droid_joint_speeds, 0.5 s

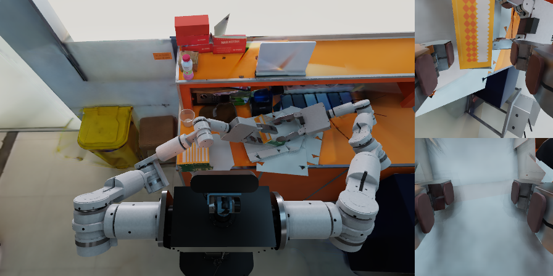R joints -33 56 135 2 15 102 -138, 574 -362 36, -3 83 -56, 100 3 0, 100. L joints -123 -105 153 -87 -32 59 -84, 496 -280 117, 14 -80 -58, 11 -57 81, 102. Camera -125 28 1280, 47 2 -88, 0 -100 -2

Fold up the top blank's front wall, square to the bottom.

[0.00, 0.00, -0.01, 0.00, -0.01, -0.01, -0.02, 0.01, -0.07, -0.08, -0.03, 0.12, -0.02, -0.02, 0.01, 0.00]
